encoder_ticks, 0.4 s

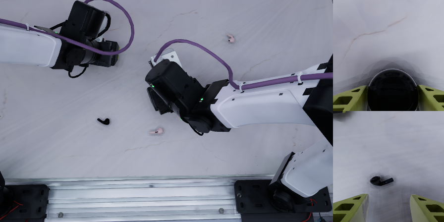R joints 54 89 34 5 22 23, 259 -56 44, 64 27 -72, 40 -92 1, 43. L joints -31 109 54 0 -10 -14, 390 111 16, 57 -12 -81, -21 -98 0, 50. Camera -98 -51 706, 41 -1 -91, -2 -100 0
2665,3061,2433,2108,2296,2311,43,1701,3286,2668,2044,1929,1885,50

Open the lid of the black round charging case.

2665,3059,2441,2104,2294,2311,44,1701,3286,2668,2043,1929,1885,8
